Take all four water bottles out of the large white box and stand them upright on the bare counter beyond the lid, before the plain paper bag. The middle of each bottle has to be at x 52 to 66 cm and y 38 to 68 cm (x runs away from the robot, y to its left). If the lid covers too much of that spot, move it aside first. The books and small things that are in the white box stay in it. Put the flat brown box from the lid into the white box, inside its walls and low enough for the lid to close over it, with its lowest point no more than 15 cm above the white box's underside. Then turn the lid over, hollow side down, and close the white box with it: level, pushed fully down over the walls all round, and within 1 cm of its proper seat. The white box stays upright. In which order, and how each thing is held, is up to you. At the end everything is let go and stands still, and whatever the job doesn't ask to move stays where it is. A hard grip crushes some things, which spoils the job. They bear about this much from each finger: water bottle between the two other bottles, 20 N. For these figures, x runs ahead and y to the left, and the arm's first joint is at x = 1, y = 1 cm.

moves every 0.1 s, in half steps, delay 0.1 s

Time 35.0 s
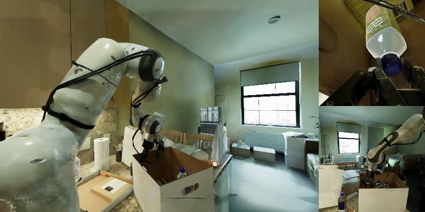C499 R468596451464593501499500400033e481464356

R497498497
R503464497
R510430498
R527382504496500500500
R543342507496504498500
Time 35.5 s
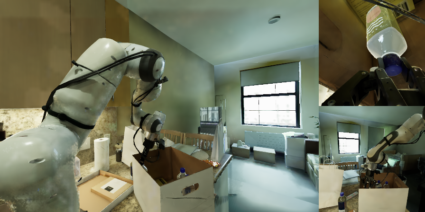C499 R469593453463593500499500400030e480464355

R551316513487518494500
R552306515479532493500
R537308526474548490500
R522314534473558487500
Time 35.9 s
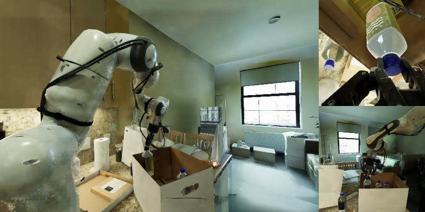C499 R479565457468595497485492401030e473458352

R498332547475566486500
R483348556476568485500
R462372564482570483500
R448390571485572480500
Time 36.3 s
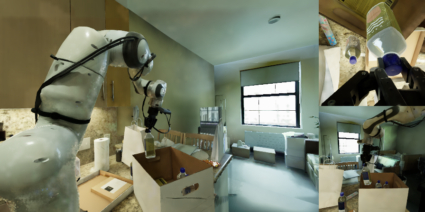C499 R478541467474597497451485414030e466456353

R427420572490572480500
R413444574493572481500
R403474572499572482500
R401496576504574482500
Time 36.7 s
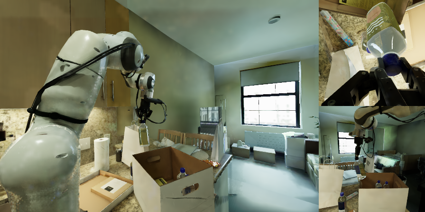C499 R464531479485599501422489439030e460456358

R400522577512574484500
R402540578516574485500
R404562575518574489500
R406580569520574490500
